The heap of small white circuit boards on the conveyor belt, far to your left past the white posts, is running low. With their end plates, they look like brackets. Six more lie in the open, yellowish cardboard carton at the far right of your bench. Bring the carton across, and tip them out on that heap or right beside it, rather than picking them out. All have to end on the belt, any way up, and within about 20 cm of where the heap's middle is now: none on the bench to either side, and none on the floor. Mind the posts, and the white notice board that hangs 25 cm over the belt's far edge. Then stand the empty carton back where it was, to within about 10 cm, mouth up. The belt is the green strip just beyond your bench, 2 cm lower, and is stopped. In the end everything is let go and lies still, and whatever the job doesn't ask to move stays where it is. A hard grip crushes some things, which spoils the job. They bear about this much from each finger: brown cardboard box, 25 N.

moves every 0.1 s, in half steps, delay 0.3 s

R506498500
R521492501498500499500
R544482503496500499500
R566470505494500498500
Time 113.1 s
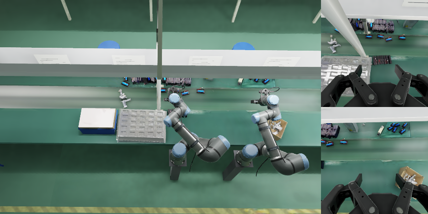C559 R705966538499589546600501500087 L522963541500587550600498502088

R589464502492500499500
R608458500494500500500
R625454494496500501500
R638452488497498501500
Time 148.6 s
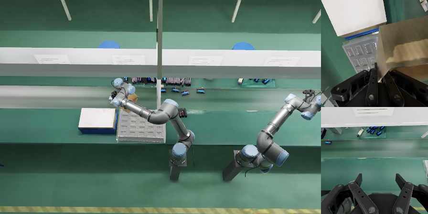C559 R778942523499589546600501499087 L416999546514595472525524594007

L520504492506496470500
L517500493508496471500
L517498493508496471500
L515496495510496472500
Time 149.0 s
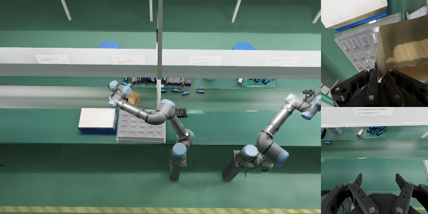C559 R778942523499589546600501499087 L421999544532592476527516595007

L514494497513494469500
L514490497517492464500
L512484496518488462500
L511482498520486462500
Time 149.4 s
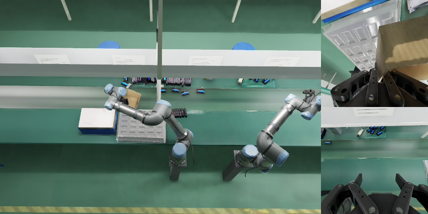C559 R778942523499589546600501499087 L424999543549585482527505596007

L510478497521482465500
L507478498522482463500
L503484499514488478500
L500494500506496489500
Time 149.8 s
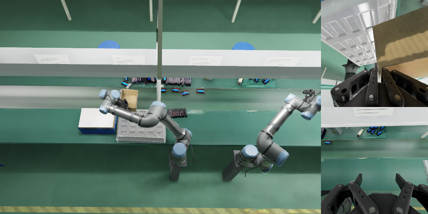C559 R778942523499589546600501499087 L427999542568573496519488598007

hold
hold
hold
hold
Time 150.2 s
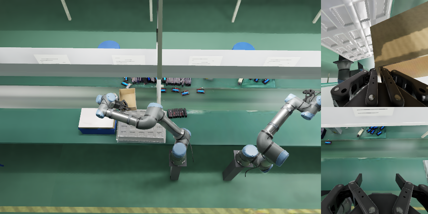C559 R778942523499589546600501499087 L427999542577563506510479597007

L505496491
L524484464497508501500
L554466421496516501500
L584450384496524501500
L609442354495530496500
L631442336495536496500
